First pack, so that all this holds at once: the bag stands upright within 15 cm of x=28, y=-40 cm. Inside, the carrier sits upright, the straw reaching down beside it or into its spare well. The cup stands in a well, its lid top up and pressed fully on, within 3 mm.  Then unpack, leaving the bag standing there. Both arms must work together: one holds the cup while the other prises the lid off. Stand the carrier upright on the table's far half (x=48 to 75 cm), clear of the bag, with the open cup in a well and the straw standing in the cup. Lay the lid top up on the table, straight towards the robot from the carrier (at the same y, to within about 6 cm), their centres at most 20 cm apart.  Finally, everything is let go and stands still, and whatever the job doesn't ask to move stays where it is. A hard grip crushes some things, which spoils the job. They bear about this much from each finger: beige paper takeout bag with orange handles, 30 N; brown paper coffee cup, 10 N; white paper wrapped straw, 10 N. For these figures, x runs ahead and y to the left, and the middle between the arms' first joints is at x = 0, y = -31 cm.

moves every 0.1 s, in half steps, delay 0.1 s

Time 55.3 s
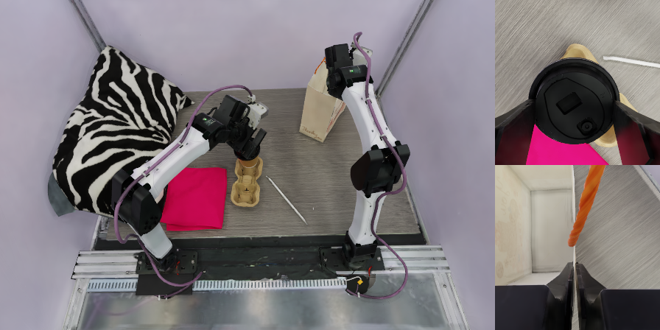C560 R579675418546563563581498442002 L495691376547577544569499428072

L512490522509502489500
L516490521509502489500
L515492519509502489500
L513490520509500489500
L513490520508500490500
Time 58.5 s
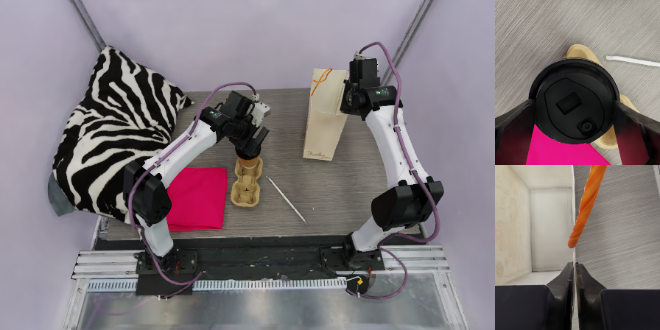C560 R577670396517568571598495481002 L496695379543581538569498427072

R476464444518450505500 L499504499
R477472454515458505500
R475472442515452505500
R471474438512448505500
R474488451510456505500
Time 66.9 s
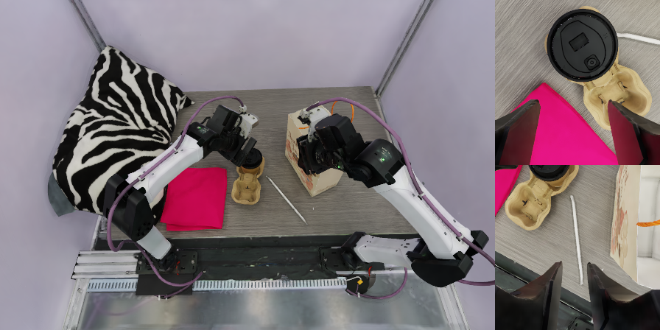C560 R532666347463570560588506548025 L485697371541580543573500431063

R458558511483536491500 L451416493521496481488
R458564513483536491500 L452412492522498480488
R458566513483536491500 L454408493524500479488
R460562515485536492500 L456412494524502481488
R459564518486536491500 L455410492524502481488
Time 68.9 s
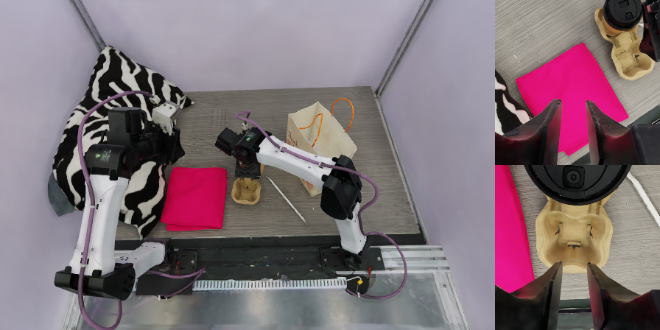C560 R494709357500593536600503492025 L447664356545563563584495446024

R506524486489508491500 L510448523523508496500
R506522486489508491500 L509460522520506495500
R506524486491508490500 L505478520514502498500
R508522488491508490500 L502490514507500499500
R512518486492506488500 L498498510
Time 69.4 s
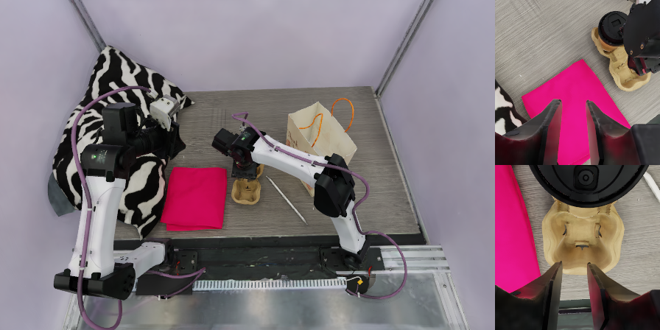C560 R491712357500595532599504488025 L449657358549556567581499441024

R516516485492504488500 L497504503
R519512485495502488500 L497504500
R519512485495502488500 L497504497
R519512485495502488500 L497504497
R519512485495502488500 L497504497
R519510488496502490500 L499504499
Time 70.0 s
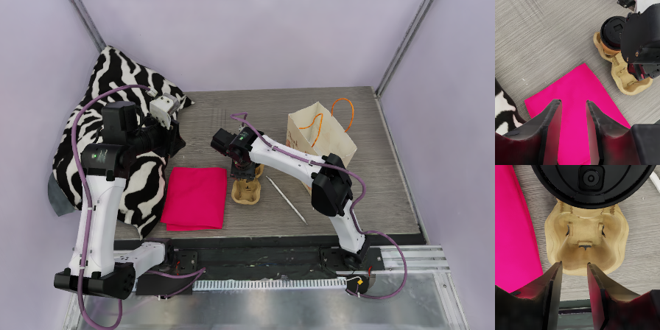C560 R491713357501595531599504487025 L449657359549554568581499442024

R516508491498502491500 L500504497
R513506496499502493500 L500504497
R508506500 L500504497
R507504502 L499504499
R503502503 L499504499
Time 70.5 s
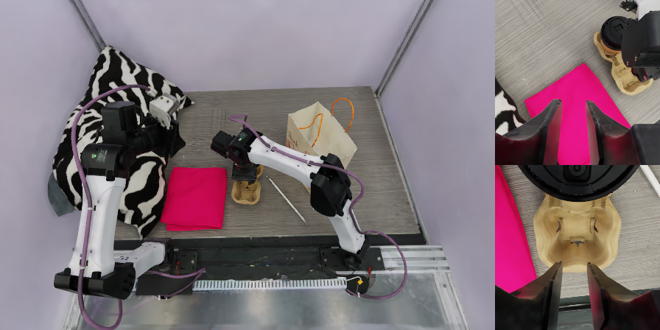C560 R493714355504596528599499486025 L449657359549554568581499442024

R501498504 L499504499
R500498503 L499504499
L499504499
L499504499
L499504499
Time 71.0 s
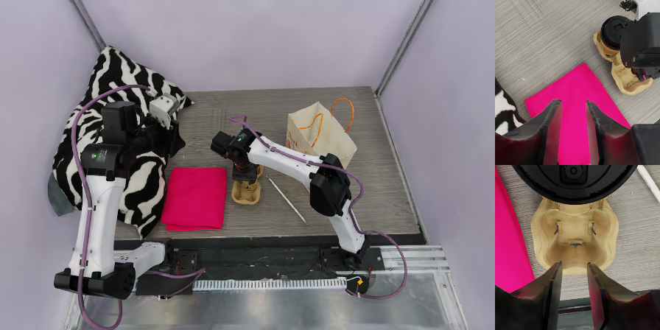C560 R493714355506595529599498486025 L449657359549555568581499442024

R499528493497498503500 L497504500
R501552486494498503500 L497502500
R501564480491498502500
R492556485493498507500
R481542493496498514500
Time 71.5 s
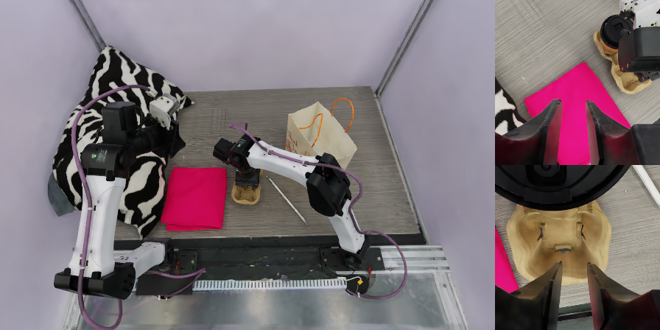C560 R496722353510596526599493486025 L449657359549555568581499442024

R479540495498498513500
R482536495497498511500
R480528496497498511500
R483524496497498511500
R486528494497498508500
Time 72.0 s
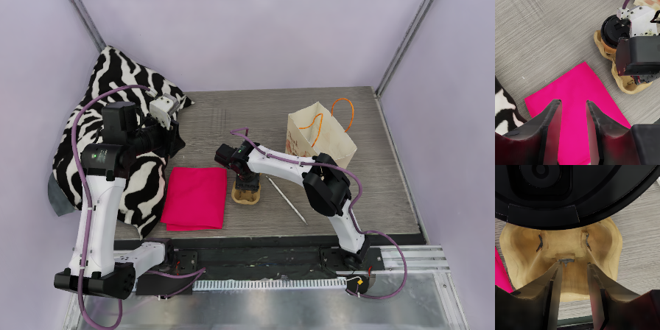C560 R495728353508596526599496486025 L449657359549555568581499442024

R489522494495498507500
R489520494495498507500
R488522495495498507500
R490522492495498507500
R492522491494498505500
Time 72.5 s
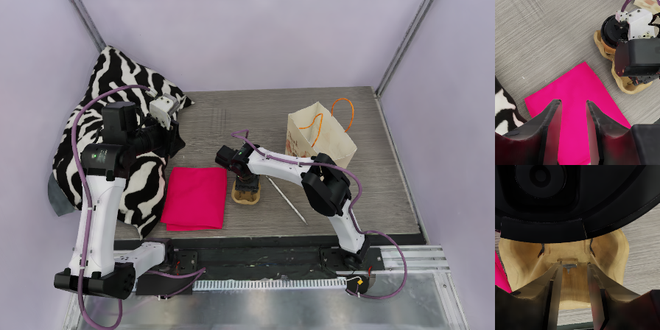C560 R495730353507596526599497486025 L449657359549555568581499442024

R493520493496496504500
R492514494496498504500
R492514494496498504500
R493514493496498504500
R493512493496496504500
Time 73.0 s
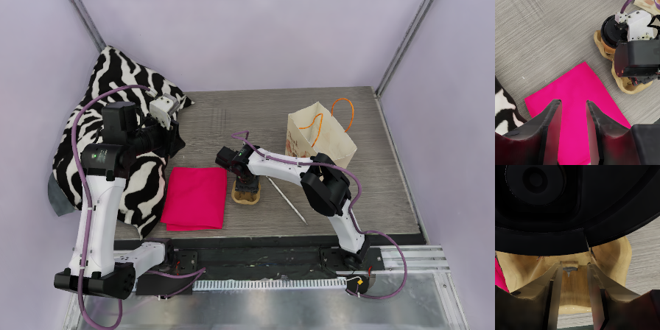C560 R495732353506596526599497486025 L449657359549555568581499442024

R493512493496498504500
R493510493496498504500
R495506494
R497504497
hold
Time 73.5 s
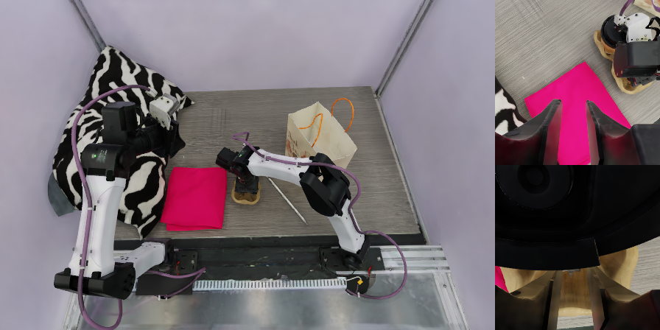C560 R494733352504597525599499487025 L449657359549555568581499442024

hold
hold
R503500500499498499540
R501500501499498499540
R501500501499498499540
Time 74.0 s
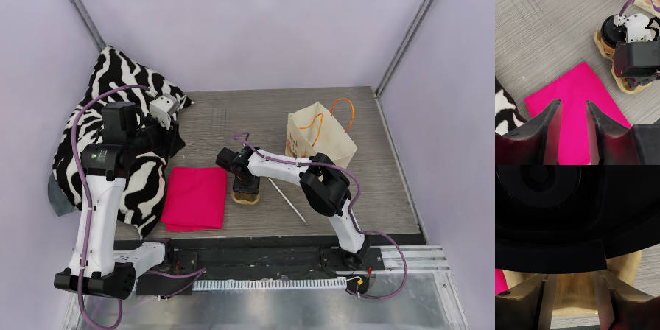C560 R494733352504597524599499487048 L449657359549555568581499442024

R501498501500500500525
R501498501500500500524
R501498501500500500524
R501498501500500500524
R501498501500500500524
R500498500500500500524
R500498500500500500524
R500500500500500500524
R500484500500500500524
R500472500500500500524
R499440501507500499524
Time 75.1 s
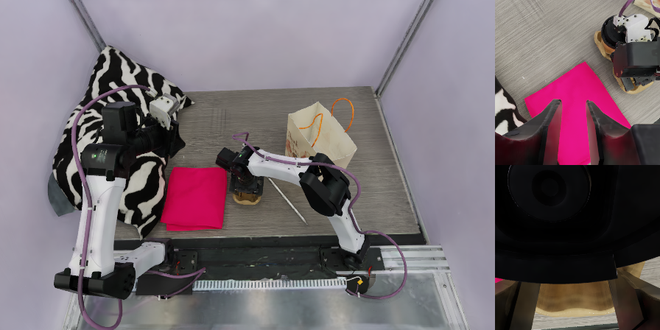C560 R494733352504597524599499488063 L449657359549555568581499442024

R498412504513500499524
R498414504513500499524
R503404519517496498524
R508394533520494498524
R509388546521492500524
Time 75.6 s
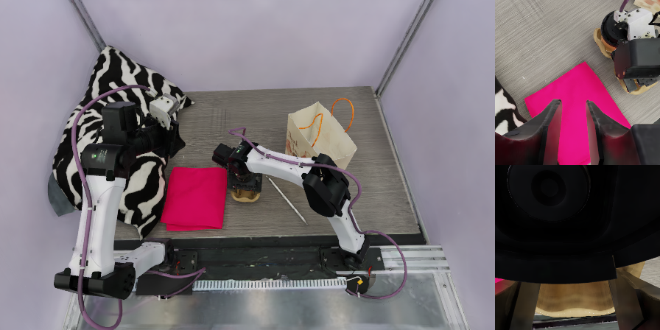C560 R492725352505597525599498490063 L449657359549555568581499442024

R513390559524488500524
R521398568523488498524
R527408572521488497524
R530412581521488497524
R528420582521486497524
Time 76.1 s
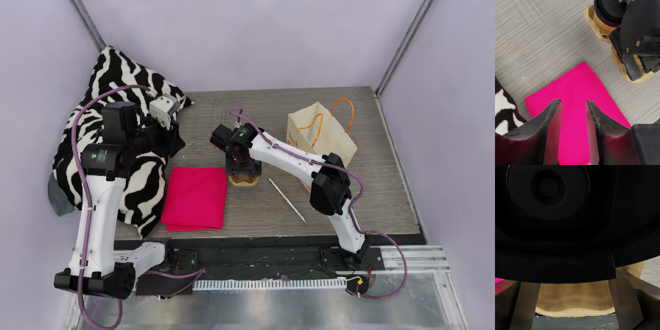C560 R492709361500594535600501498063 L449657359549555568581499442024

R527434575520486495524
R526438576520486495524
R527438578521486497524
R524438578523486498524
R529436579524486500524 L530502497
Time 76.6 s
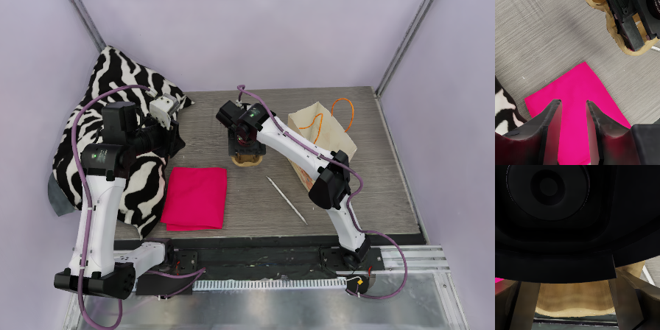C560 R494697374494590543600503507063 L449657359549555568581499442024

R529434579524486500524 L560502497500502500500
R527434581525486501524 L585502496
R520450560521490500524 L562494503
R523450558520490501524 L557490513506492497500
R521446559522488504524 L560492519504490499500
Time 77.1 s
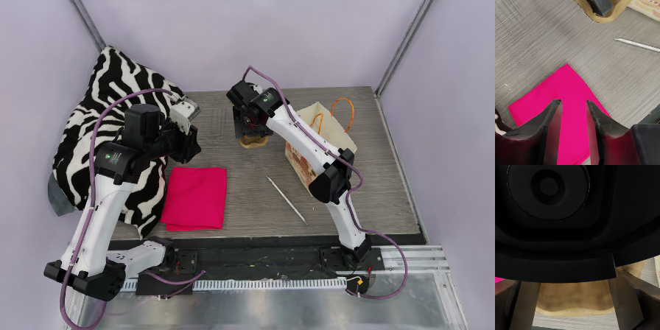C560 R499688387490585551599502515063 L461659355552557563577499436024

R525434572527486506524 L580492517504492499500
R520444560524490508524 L566490513504494496500
R519434566526490511524 L560478516507490493500
R516430566530488513524 L563468516512488492500
R523418571532484514524 L583466511512492492500
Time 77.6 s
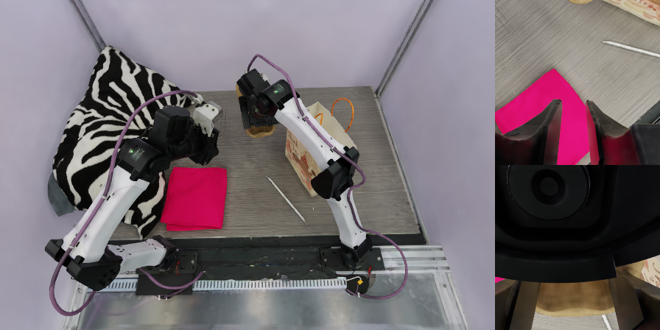C560 R505684395488582556598499522063 L473662355551561561577500436024

R518422562530488516524 L572466511510494491500
R527412557533488516524 L567462515510492491500
R530402554535488517524 L567458515512490489500
R540392556537486517524 L586454509512492489500
R533396546535490517524 L572460505511494488500
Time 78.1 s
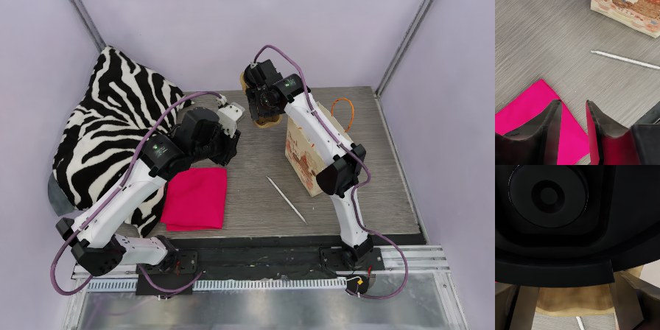C560 R510681404483578560596498529063 L487662354551561561575502434024

R540396542535490517524 L569464508509492489500
R545400535533488516524 L569462508509490489500
R553398535532486514524 L588456504509492489500
R542404532532490514524 L574462501509496489500
R547400528532492514524 L569468502508494490500
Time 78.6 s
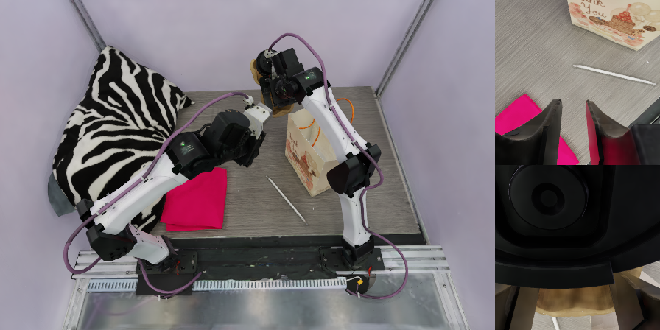C560 R521674411478573565594498534063 L503661352553560560574502433024

R547400519529490514524 L569468502508492490500
R560396516529490514524 L588460499508494488500
R547404514528492513524 L570468496505496490500
R553402508526494511524 L565478500505494493500
R552402501525490510524 L566476502505494493500
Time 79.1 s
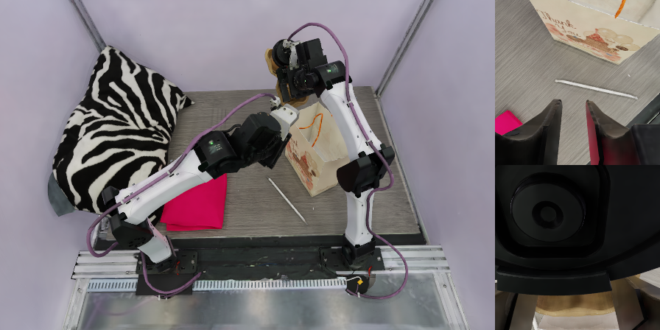C560 R533668415475569568593498536063 L517660351554559560573502432024

R557404497524490511524 L576472501505494493500
R548406494522492510524 L565478498503496494500
R549406488522494510524 L549490504
R535406482522492510524 L535494509503496497500
R531410480521492508524 L533490513504496496500
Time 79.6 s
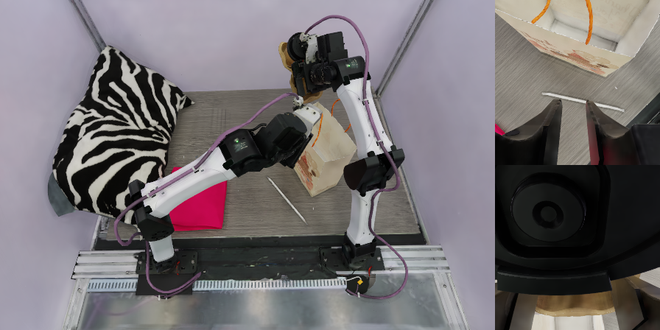C560 R543664416473568568592499538063 L530660351555558560573502431024

R529412482521494508524 L533490510503496494500
R526416484521496508524 L532488509503498494500
R519422485519496507524 L528486507505498493500
R515426484518496508524 L524484505505498493500
R515424487519496507524 L522484504505498493500
